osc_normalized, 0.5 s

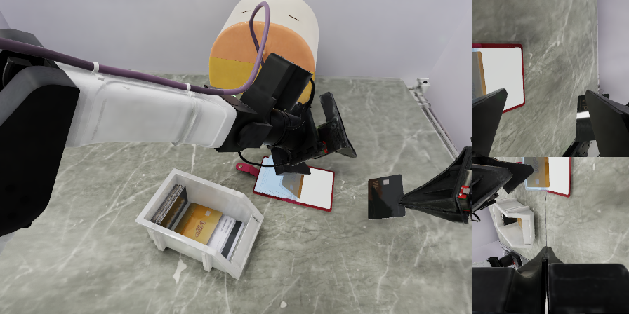R 244 -295 125, 53 62 -58, -19 -58 -79, 0. L 349 -195 92, 37 -74 -56, -18 -65 74, 91. Camera -14 -20 501, 66 -1 -75, 1 -100 3

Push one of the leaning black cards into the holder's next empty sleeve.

[0.000, 0.000, 0.000, 0.000, 0.000, 0.000, 1.00, 0.082, 0.256, -0.054, -0.003, 0.024, 0.002, -0.99]
